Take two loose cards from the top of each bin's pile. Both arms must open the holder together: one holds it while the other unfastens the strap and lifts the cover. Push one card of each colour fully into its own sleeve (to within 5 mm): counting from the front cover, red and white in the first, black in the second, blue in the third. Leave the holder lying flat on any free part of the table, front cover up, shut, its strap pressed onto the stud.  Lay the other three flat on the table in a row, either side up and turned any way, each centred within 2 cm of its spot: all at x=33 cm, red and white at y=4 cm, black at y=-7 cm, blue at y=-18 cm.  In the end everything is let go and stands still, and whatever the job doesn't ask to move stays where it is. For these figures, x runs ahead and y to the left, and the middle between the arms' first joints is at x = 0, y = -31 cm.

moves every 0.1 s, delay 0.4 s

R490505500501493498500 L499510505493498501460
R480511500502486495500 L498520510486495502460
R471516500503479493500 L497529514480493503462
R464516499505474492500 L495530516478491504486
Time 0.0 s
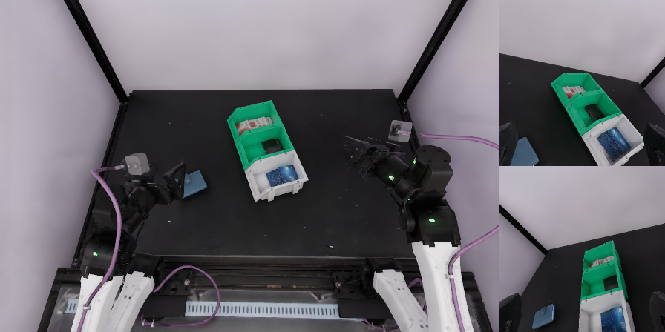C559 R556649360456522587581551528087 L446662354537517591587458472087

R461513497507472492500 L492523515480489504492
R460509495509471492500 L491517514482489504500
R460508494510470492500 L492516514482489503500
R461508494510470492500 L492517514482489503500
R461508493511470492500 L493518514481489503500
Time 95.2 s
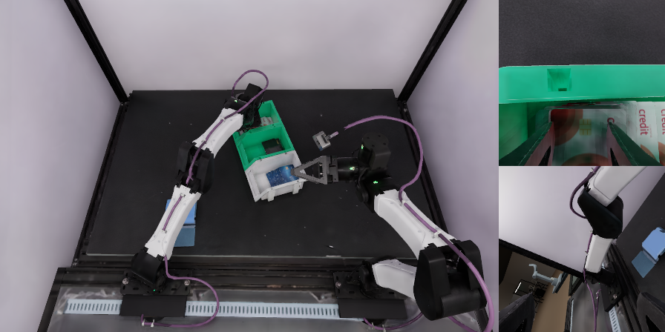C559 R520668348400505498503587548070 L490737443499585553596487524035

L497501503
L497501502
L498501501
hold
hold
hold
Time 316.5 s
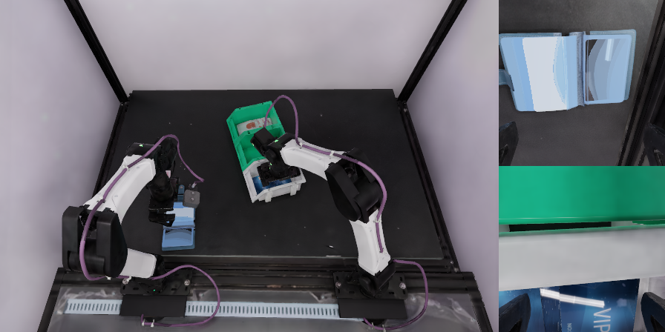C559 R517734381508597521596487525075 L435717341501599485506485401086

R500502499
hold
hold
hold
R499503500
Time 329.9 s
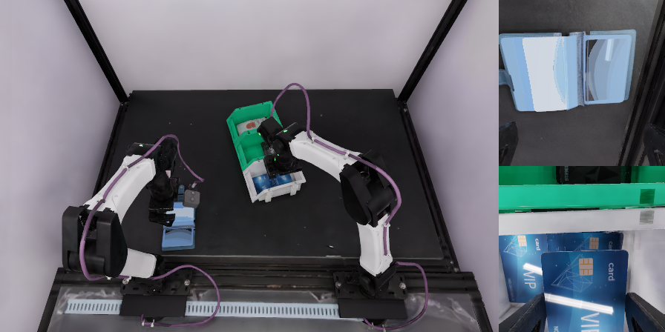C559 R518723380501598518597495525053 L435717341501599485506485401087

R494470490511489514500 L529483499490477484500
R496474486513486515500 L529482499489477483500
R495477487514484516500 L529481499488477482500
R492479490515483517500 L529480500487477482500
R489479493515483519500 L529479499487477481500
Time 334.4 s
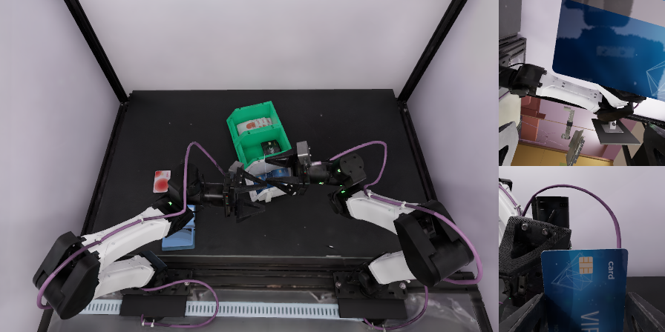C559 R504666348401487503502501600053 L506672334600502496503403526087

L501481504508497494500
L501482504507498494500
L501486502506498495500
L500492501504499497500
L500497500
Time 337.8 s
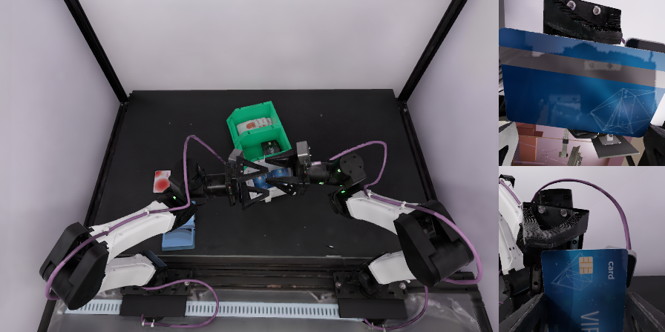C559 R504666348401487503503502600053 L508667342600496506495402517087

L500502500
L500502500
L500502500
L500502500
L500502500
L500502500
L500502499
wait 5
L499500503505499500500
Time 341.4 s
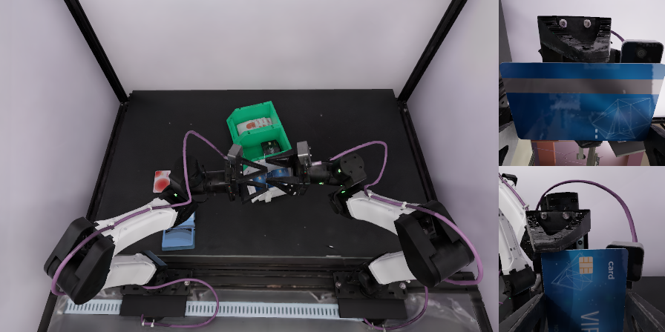C559 R504666348401487503503501600053 L507668345600495505495400502087

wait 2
R499501500499500500517
R499501500499500500517
R499501501499500500513
R500502501
R500502501
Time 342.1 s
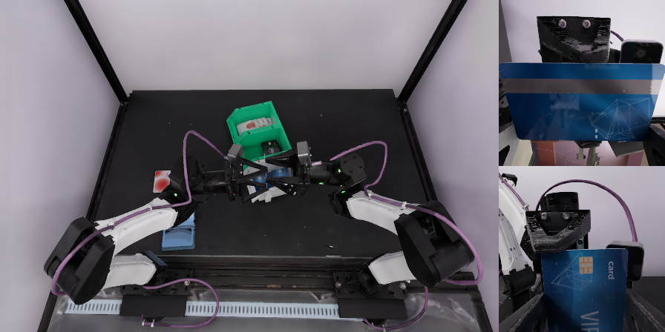C559 R504666348401487503503501600054 L507668345600495505495400502085

R500502501
R511504501 L491500499
R522506501 L483501498
R528509501499501498507 L474506497499500504500
R528508499499500497507 L470512491498501509500
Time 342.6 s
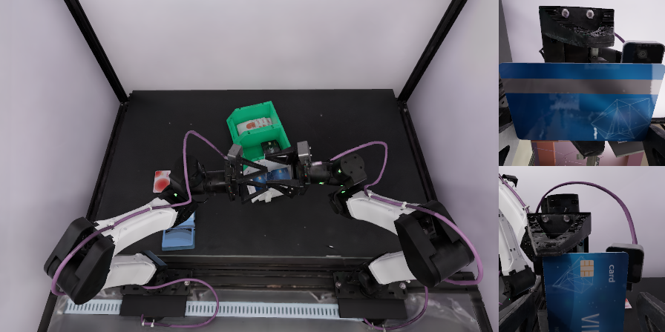C559 R504666348401486503503501600069 L507668345600495506495400503085

R518508497496502493500 L468523486496503516500
R511509497494504488500 L469534484494503523500
R505514500490507484500 L469540485492504527500
R503522507487510481500 L469539484491504528500
R502528514484512480500 L468541482490504529500
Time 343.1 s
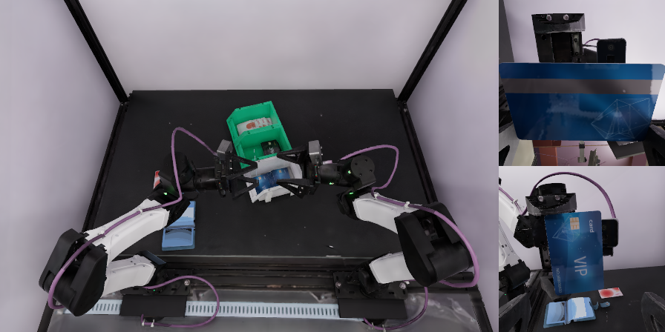C559 R512669352401488509509506599075 L500666347600497509497400500085

R502531517483514479500 L466544478489504529500
R503531515483514479500 L465543475489505529500
R502527511484513479500 L464543477490504529500
R502523509486512480500 L464542478491503529500
R503521508487512480500 L463539478491503529500
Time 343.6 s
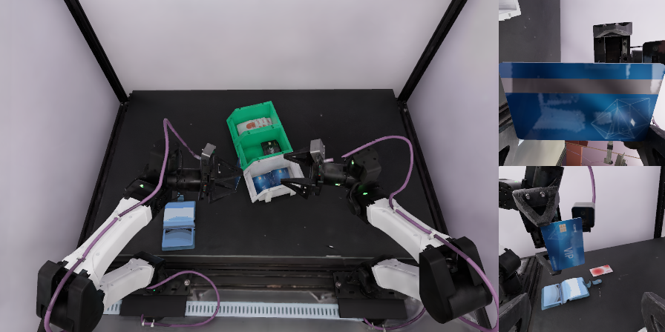C559 R515672353402505521521514597076 L488675346596527510526404505085

R503519508487512480500 L463536479492503529500
R503519508487512480500 L462534481492502529500
R503520509486512480500 L462533481492502529500
R504522509486512480500 L461532482492502529500
R505521509486513480500 L461530483493502529500
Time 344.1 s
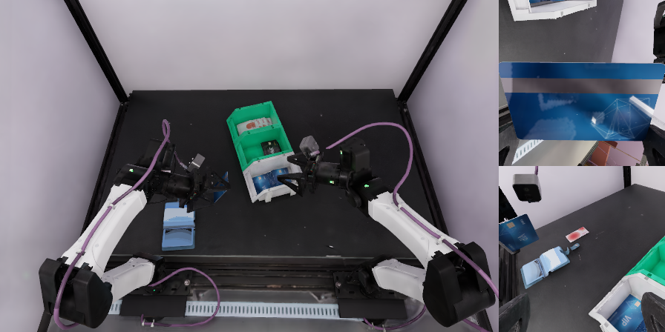C559 R516682359412533535544525587076 L476688342582557506556418512085

R505519508486513481500 L460530484493501529500
R504517508486513481500 L460529484493501529500
R505516509485514482500 L459528485493500529500
R505516508485514482500 L458529485492500530500
R505516508485514482500 L458530484491500530500
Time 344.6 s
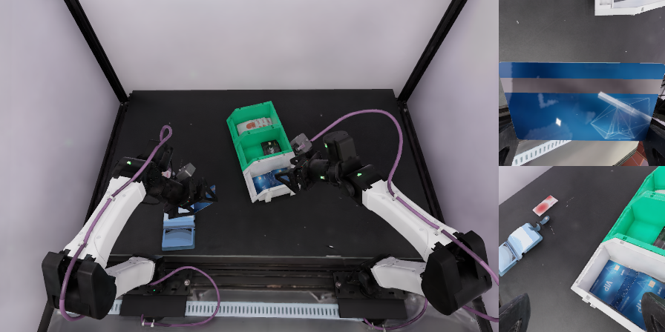C559 R517690363429558540563525574076 L463699338559581501579441516085

R505516506485514482500 L459531483491500530500
R505516506485514482500 L460533480490500530500
R506516505485514482500 L462538479490499528500
R506515505485514482500 L465541479490499526500
R505509501489510487500 L474531484492498519500
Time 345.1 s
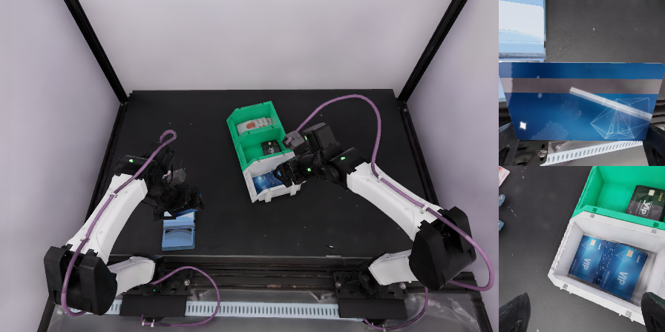C559 R518698368452578539579520557076 L450708338531595499594470518085

R505507498491508489500 L483530489495499513500
R505504496492506491500 L490528493498499507500
R502502498493505492500 L493531491498499505500
R500502499494504494500 L494529490497499504500
R500503497494503494500 L495524492498499504500
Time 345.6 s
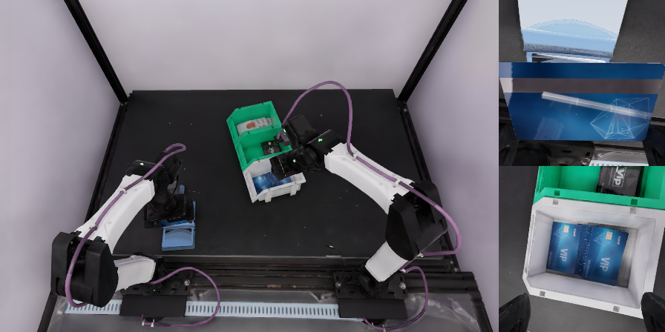C559 R519705373475591532590511541076 L439719334505599491598497519085

R499501496495503495500 L495520493498499503500
R498498497496502497500 L496516491497499503500
R498500497495502496500 L496512490497499503500
R498501499494503494500 L496510489496500503500
R498503500493505493500 L495508488496499503500
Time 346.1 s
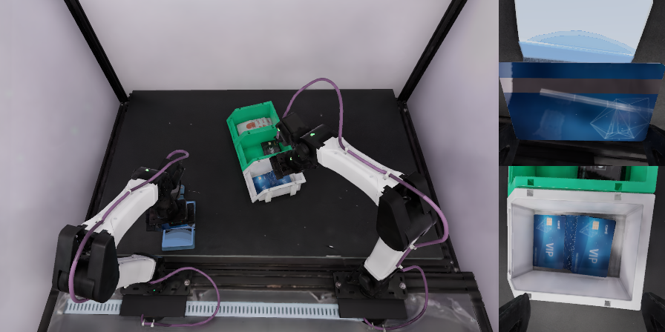C559 R521707373485595527594505534076 L438727334502600492598499519085

R499505499492505491500 L495508487495499503500
R501504496493504493500 L495508486495500503500
R501501495494502495500 L495508486495500503500
R501498493496501497500 L496506487495499503500
R499496494497500498500 L497503492497499502500
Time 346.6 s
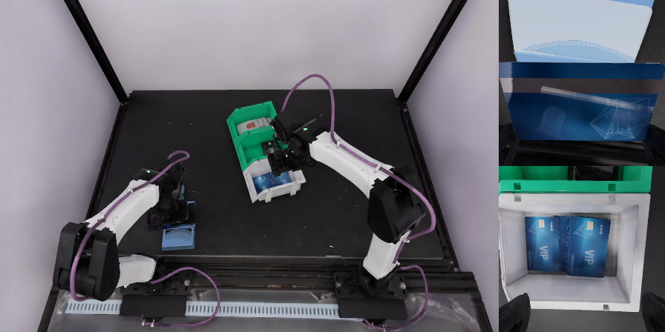C559 R521709375492597524596501529076 L438729335503600494598499519085

R498496495 L498501495
R498496496 L499500496
R498497496 L499500496
R499499496 L500499497
R500500497 L500499498
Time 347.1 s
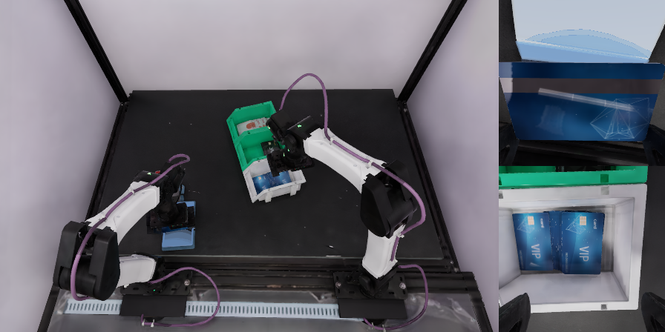C559 R522710375497598520597498525076 L437731333501600491598501519085

hold
hold
hold
hold
hold
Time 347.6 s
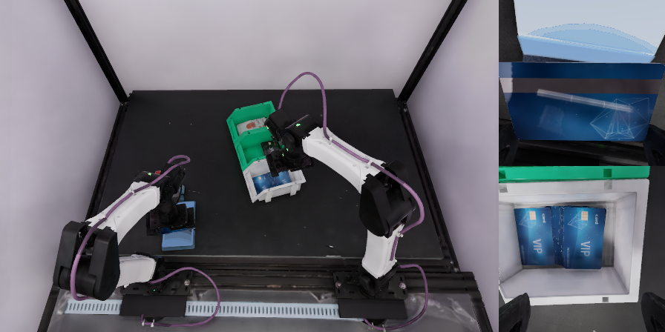C559 R521709374498598518597497526076 L436731332500599490598502520085

R494513507501501498496 L501502501
R489525514502502494500 L501505500
R489528516503502493500 L501506500
R488533518504503492500 L501508501
R491529519506503493500 L502508503
R493521519507503494500 L502508505
R496521516506502497500 L503509505
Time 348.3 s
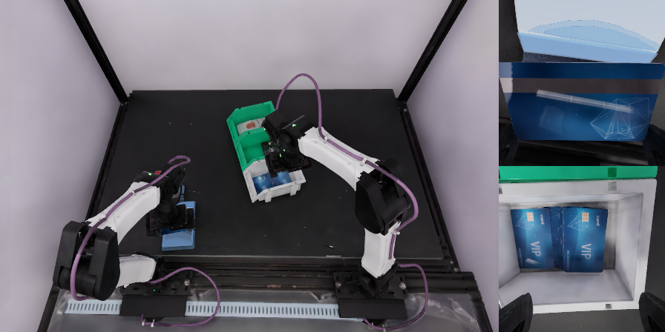C559 R520714375502599517596494526072 L436731331500599489598503519085

R498518513505502499500 L503509505
R500516511505502500500 L503508505
R502514507503501499500 L502506506
R505517503 L502505506
R507517501 L502505506
